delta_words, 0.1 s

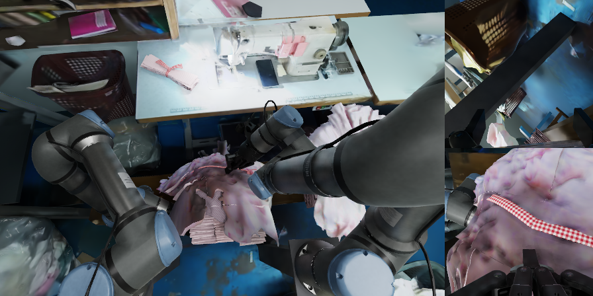R 44 773 233, -54 80 -27, 81 58 10, 1. L -68 1021 53, 83 45 -33, -9 69 72, 87. Camera 792, 3 92 38, 100 -3 0

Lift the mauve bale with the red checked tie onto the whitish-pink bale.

R up 1 near 5 close 1 L down 2 near 2 tipaway 1 open 1
